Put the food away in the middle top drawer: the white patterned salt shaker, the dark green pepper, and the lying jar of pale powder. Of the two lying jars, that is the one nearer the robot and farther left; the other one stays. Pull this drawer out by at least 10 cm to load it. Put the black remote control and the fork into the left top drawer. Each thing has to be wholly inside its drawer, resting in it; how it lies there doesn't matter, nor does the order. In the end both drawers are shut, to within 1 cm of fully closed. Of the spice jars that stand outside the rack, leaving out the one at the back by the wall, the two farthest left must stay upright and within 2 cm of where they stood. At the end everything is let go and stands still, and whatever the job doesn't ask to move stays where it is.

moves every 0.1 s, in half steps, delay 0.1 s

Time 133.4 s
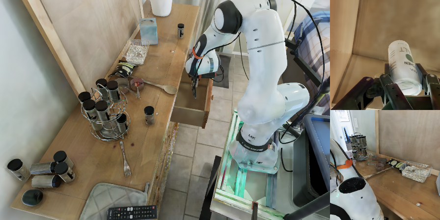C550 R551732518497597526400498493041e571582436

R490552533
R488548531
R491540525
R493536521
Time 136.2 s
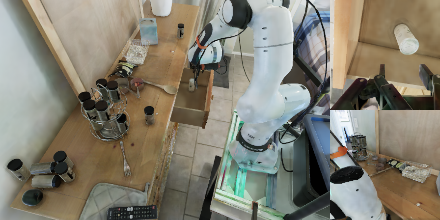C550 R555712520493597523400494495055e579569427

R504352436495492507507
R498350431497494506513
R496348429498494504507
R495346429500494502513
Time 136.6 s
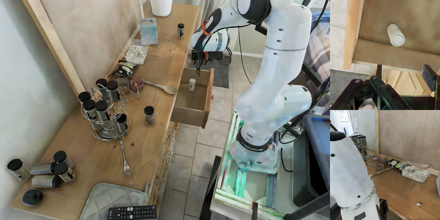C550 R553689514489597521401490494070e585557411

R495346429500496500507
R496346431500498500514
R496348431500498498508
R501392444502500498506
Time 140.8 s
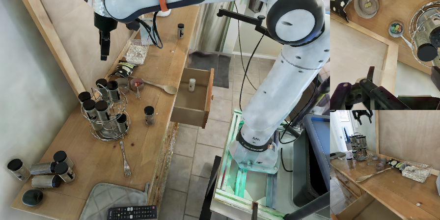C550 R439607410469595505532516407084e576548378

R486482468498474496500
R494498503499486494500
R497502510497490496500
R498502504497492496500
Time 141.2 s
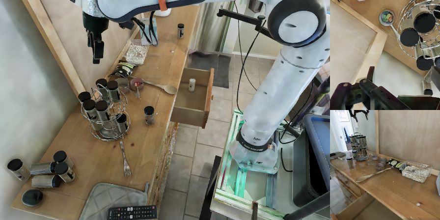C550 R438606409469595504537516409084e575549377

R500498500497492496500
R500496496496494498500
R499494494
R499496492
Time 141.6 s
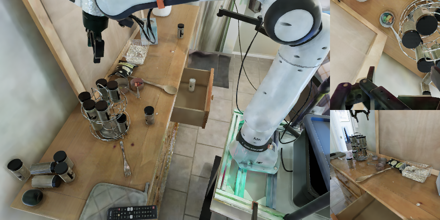C550 R438606409470595503540515410084e574549379

R501500492
R501500494
R500502496
hold
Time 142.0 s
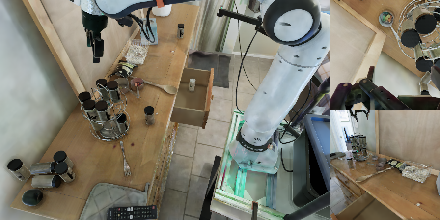C550 R437606409470595502541515410084e573549379

hold
hold
R491504491500496500500e494502503
R463514469502486502500e474508513
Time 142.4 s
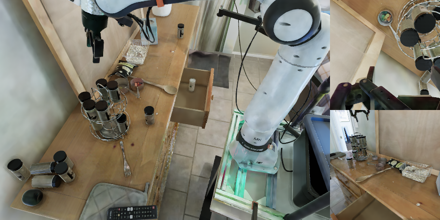C550 R437606408470595501542514410084e572550379

R419532434502472504500e444520528
R370556390501456506500e405538537
R329588346503442510500e364562538
R304624307507432511500e332586526
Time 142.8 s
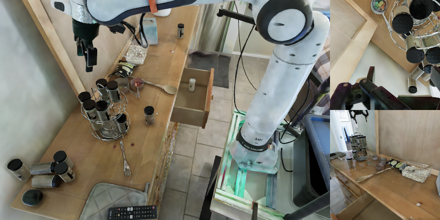C550 R426612393469595494557514419084e564553381

R348602359507450509500e365574516
R349622335509448509500e354594492
R358640310511442511500e353612466
R389602356511456511500e389590468
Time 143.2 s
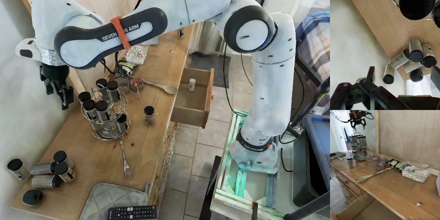C550 R406631364470594486578516440084e546564381

R397630316513452512500e386608444
R411644300515448512500e394618427
R427654286516446514500e402626412
R442614344512462514500e430598431
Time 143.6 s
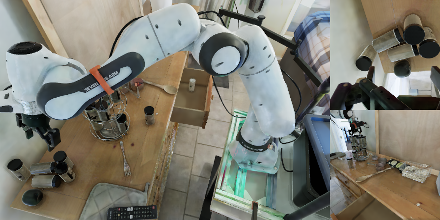C550 R396657328473595482592520467084e530579371

R455596374510470513500e447588439
R462558429509480511500e467564460
R465524470507488511500e479540477
R468504494507494511500
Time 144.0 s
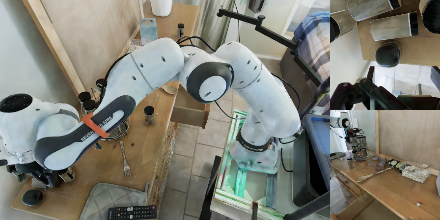C550 R394668313474595481595522478084e524588364

R473494509505498511500
R476492511505500509500
R481494510503500508500
R483496506503500506500
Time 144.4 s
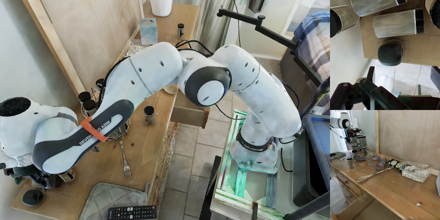C550 R393667314472594482595524479084e523589363

R487498505503500506500
R492500503
R496502502
R498500500
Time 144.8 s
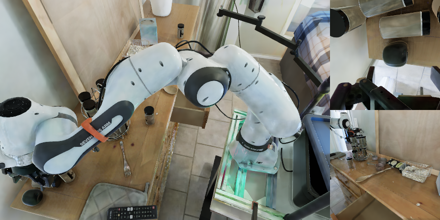C550 R391667315470594483594527480084e523590363

hold
hold
hold
R491520493
R481542488
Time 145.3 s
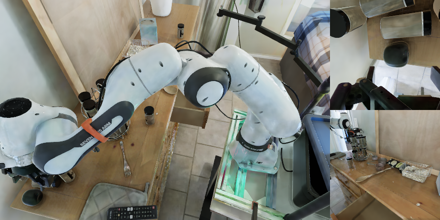C550 R391668315470594484594527480084e522592363

R474558483
R468568482502502500500
R468564484
R467558486
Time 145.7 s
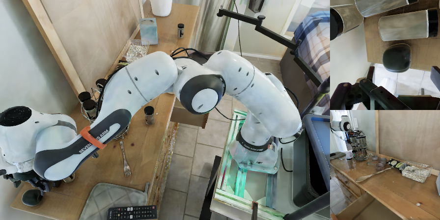C550 R388676313470594484594526480084e520597361

R471550488
R471546492
R479540493
R485536494
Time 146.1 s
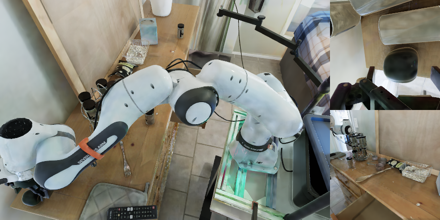C550 R385684311470594484594527479084e517605359

R493530495
R497526496
R496516498
R496508500
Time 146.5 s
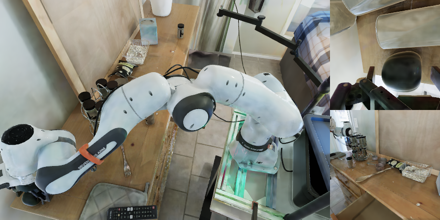C550 R385688310470594484594527479084e516609358

R496502500
hold
R498500502502500502460
R500502502500500500460
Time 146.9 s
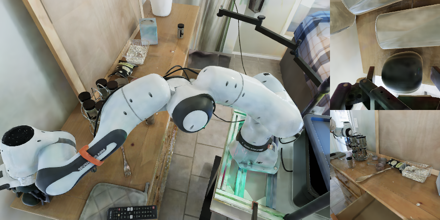C550 R384688310469594484594527479081e516610358

R500502502500500500460
R502502500500500500460
R502500500500500500460
R502500500500500500460
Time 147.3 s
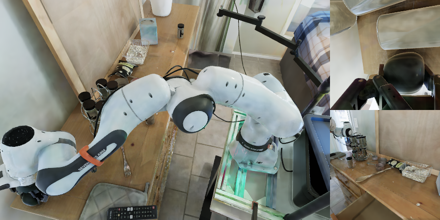C550 R384688310469594485594528479056e516610357

R502500500500500500460
R502500500500500500460
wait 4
R506488501
R508476503
R515450506
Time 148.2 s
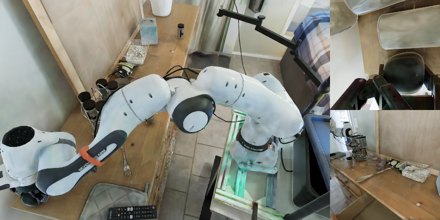C550 R384688310468594484594528479056e517608357

R523426509
R539406515
R550398522
R573396529
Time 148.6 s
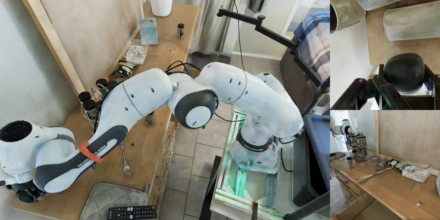C550 R385678311467593485593530479056e519601359

R591398531499498494490
R615398532497498494490
R633398532497498494490
R647398534497498494490
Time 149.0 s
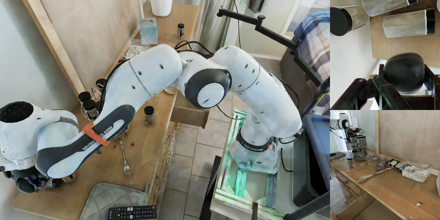C550 R393664315467593485593530479056e526585363

R622426525499498494490
R624428525
R626424523
R632414524
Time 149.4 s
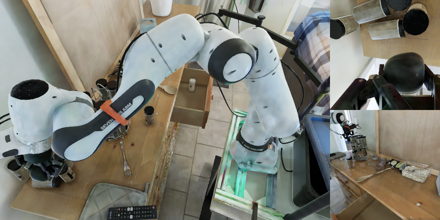C550 R409651320469594485593528478056e541567368

R640400529
R641394533
R645392534
R647394534500494500490
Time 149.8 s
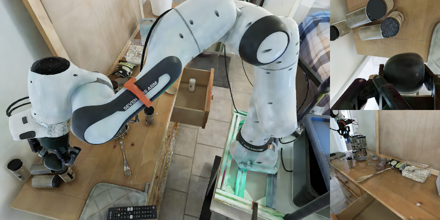C550 R423639324468593484593528476056e555557369

R649398532502494498490
R647398530502492498490
R646398528502492496490
R644398527502492498490
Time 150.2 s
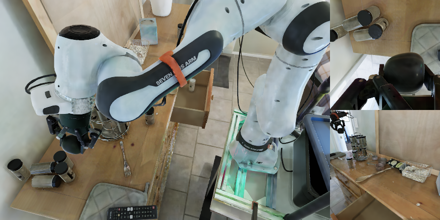C550 R442623330468593484593528476056e579548367

R642398529502492498490
R640398529502492498490
R638400527502492498490
R634400522502492500490
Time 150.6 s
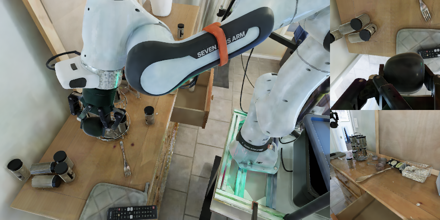C550 R460608336468594485593527476056e597547365

R600428510500490500490
R567458496500490500490
R538484486498490498490
R521498480498488498490
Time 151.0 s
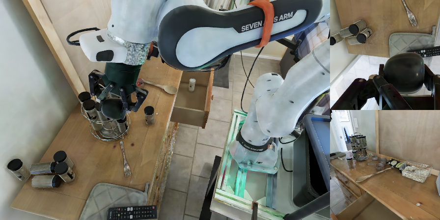C550 R469601339467593487592529475056e608548363

R513500477498488496490
R511496477498488498490
R509492479498490498490
R506490485498494500490
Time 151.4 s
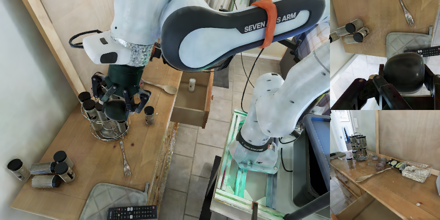C550 R470602337469594485594528478056e609548363

R503490492
R500490496
R500494500
hold
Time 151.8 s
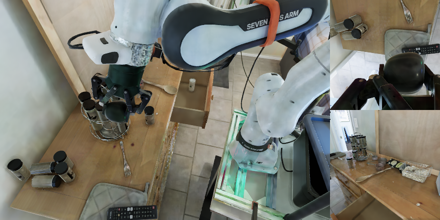C550 R470601336469594484594528480056e609548363

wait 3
R497502508500504498490e498500500
R493508525498512498490e494498499
R486516553495524495490e490498503
R479528588491540493490e483496506
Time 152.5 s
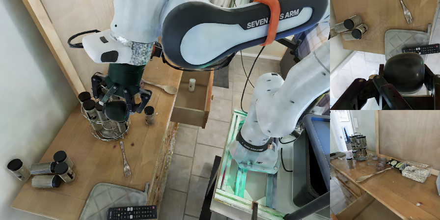C550 R470601338469594484593527477056e609548363

R473542622485556488490e478496511
R472558652482570486490e472494515
R473570676480582483490e465494520
R480582697478592483490e463494524
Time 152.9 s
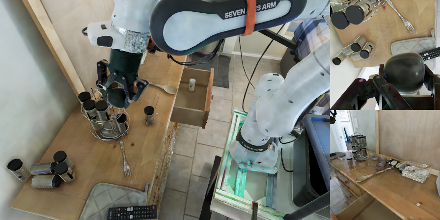C550 R468607358471595485583517448056e606547365

R490590714478602483490e463494526
R507600726478612483490e464494528
R526608735478618481490e466496530
R550616740478622479490e468496534
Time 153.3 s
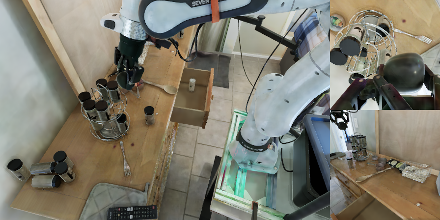C550 R469619391473595485545499411056e602546369

R572622736479626477490e469498537
R593626731479628477490e471498537
R613628719479630475490e473500537
R631628703479630475490e477500538
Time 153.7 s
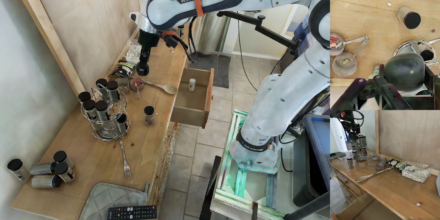C550 R482636426476596487482482403056e598546374

R647626685481628476490e481500538
R657624664481624476490e484502536
R662618642483618476490e488502535
R665612621483612476490e490502533
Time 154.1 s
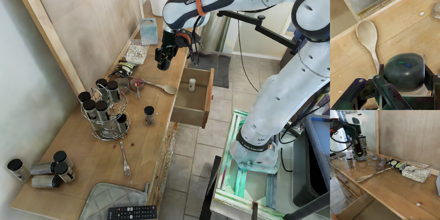C550 R509654455479597487421476443056e596546380

R659604600485606476490e490502531
R651596581487598476490e493502527
R639586563490588479490e495502524
R625574549492576481490e496502520
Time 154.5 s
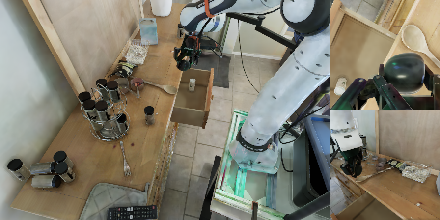C550 R529666466481597487403479485056e595547383

R606562537494562481490e496502516
R583550526496548483490e496502514
R556536519500532486490e497502510
R533526512503518488490e497500506
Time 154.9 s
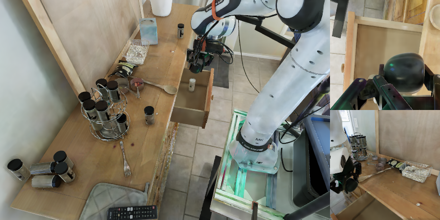C550 R543672470482597486402484514056e595547385

R519518508505510491490
R513514508505506493490
R511512507505504493490
R511512507505502493490
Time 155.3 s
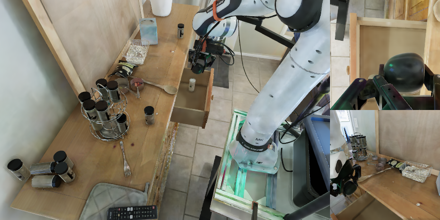C550 R544673470483598486403485517056e595547386

R511512507507502493490
R509512505505502493490
R506510501
R502506500
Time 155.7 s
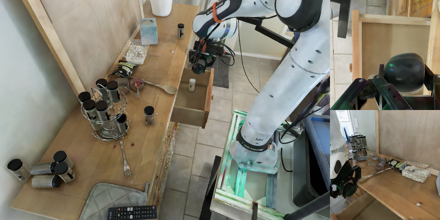C550 R545674471486598488402488518056e595547386

hold
hold
hold
hold
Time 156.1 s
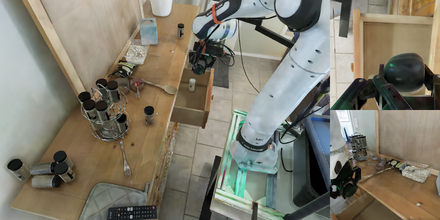C550 R545675471486598489402488517056e595547386

hold
hold
R500528502502500504490
R498558502
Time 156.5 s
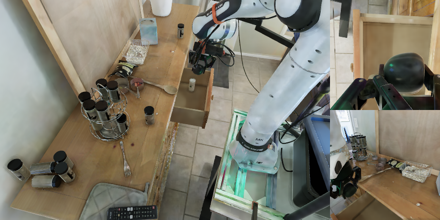C550 R545675471486598489402488518056e594547387

R496582500501500508490
R494598497499500510490
R494606499499498510490
R494602503501498510490
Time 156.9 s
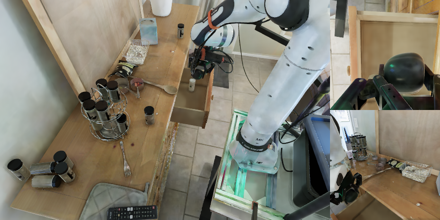C550 R545687471483598490403485519056e588549391

R491602505501498510490
R487602505501500510490
R484596502499500508490
R477596503499500510490
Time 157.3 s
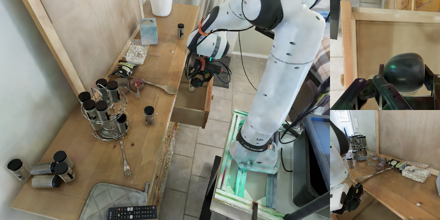C550 R544703470478597490404481519056e575553400

R473598507499500512490
R475590509499500512490
R475594509499500512490
R473596509498500514490
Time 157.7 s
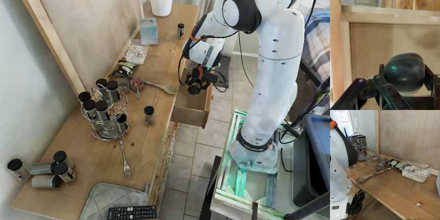C550 R542714469475596488405478520056e567559407

R471590509498500514490
R467594508499500512490
R463596508499500510490
R463586508499500510490
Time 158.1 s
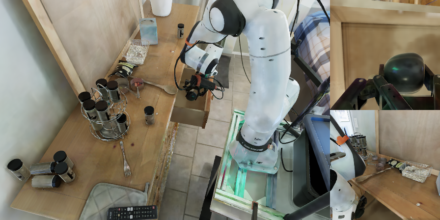C550 R539726468472595487405474520056e560567415

R461590507499500508490
R457594507
R463578508
R463574506502502504490
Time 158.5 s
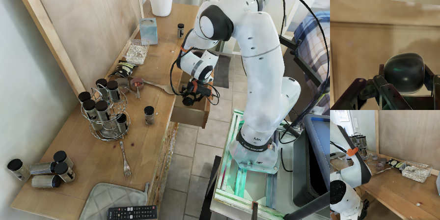C550 R534738468471595486405474520056e554575421

R465570506
R465562506
R467558504
R473550503
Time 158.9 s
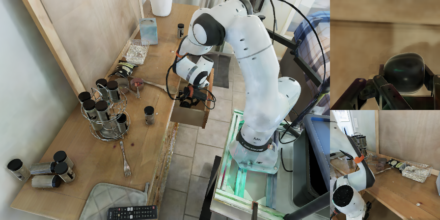C550 R531747468472595486405475520056e550583425

R475542503501502506490
R481530504
R483518504501502506490
R486510502501502506514
